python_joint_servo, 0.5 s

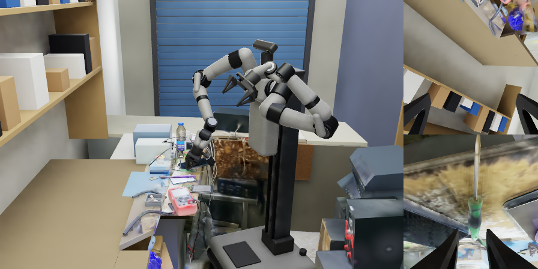R joints -60 29 -106 -105 -49 41 -62, 357 -84 29, 34 -25 -91, 59 81 0, 29. L joints 44 70 125 -142 28 -37 -87, 280 250 469, 78 -2 -63, -31 85 -42, 89. Camera 920 1636 866, -33 -88 -34, -94 35 0
right.servo_j([-1.053, 0.508, -1.848, -1.828, -0.852, 0.719, -1.089])
right.gripper.move(0.029)
left.servo_j([0.769, 1.215, 2.186, -2.478, 0.493, -0.654, -1.524])
left.gripper.move(0.089)

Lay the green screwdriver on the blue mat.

right.servo_j([-1.003, 0.477, -1.849, -1.771, -0.872, 0.728, -1.070])
right.gripper.move(0.000)
